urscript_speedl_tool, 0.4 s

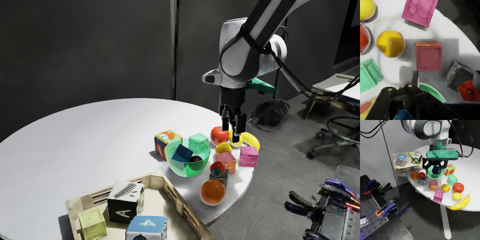R 158 422 759, 2 100 0, 24 0 -97, 76. Camera 566, 0 44 90, 100 0 0

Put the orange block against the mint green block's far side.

speedl(in_tool([0.002, 0.005, 0.011, 0.00, -0.01, 0.00]), a=5)
rq_move(34)
